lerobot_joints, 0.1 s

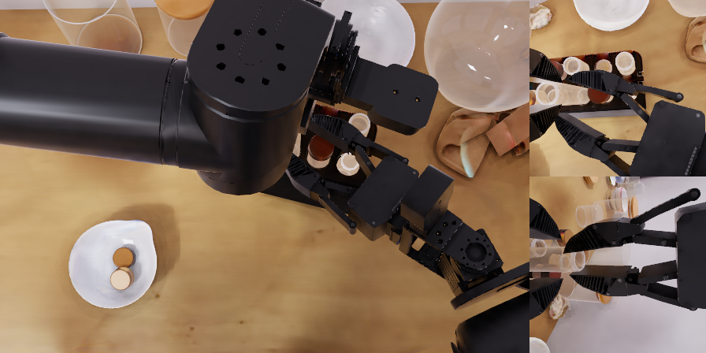R joints 20 -22 16 -109 -8 -3 28, 375 -46 154, 64 75 -17, 76 -64 0, 41. L joints -79 15 -96 -110 -5 76 -73, 388 -31 186, 5 -2 -100, -94 34 -5, 23. Camera 149 -4 858, 25 0 -97, 0 -100 0
{"right_j1.pos": 20.1, "right_j2.pos": -22.3, "right_j3.pos": 16.4, "right_j4.pos": -109.0, "right_j5.pos": -7.7, "right_j6.pos": -2.6, "right_j7.pos": 28.2, "right_grip.pos": 43, "left_j1.pos": -78.7, "left_j2.pos": 14.8, "left_j3.pos": -96.2, "left_j4.pos": -110.0, "left_j5.pos": -5.2, "left_j6.pos": 76.1, "left_j7.pos": -73.2, "left_grip.pos": 24}

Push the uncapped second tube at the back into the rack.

{"right_j1.pos": 26.8, "right_j2.pos": -26.3, "right_j3.pos": 12.1, "right_j4.pos": -113.2, "right_j5.pos": -10.4, "right_j6.pos": -5.2, "right_j7.pos": 29.1, "right_grip.pos": 44, "left_j1.pos": -78.2, "left_j2.pos": 14.8, "left_j3.pos": -96.3, "left_j4.pos": -109.8, "left_j5.pos": -5.4, "left_j6.pos": 76.0, "left_j7.pos": -72.7, "left_grip.pos": 0}
